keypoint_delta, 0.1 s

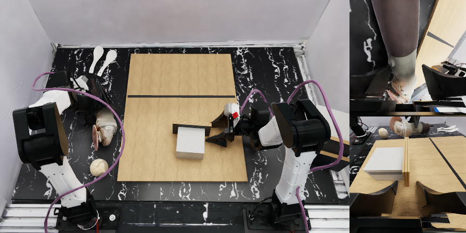R 131 921 487, -99 13 9, 9 1 100, 54. L -264 912 562, 43 80 42, 77 -57 28, 91. Camera 953, 0 86 51, 100 0 0

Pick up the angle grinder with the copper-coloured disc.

R500500500500500496500500505 L519485509443561491424497483
